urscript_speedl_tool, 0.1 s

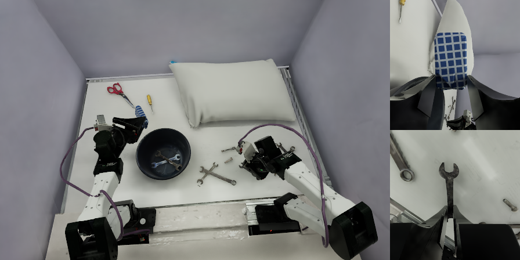R 247 919 283, -30 92 24, 62 0 78, 10. L -226 772 445, 24 22 95, 27 -95 15, 53. Camera 969, -1 88 47, 100 1 0

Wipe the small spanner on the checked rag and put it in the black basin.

speedl(in_tool([0.044, -0.006, -0.075, -0.02, -0.05, 0.13]), a=5) # right
rq_move(255) # right
speedl(in_tool([-0.098, 0.022, -0.007, -0.08, -0.27, 0.06]), a=5) # left
rq_move(220) # left
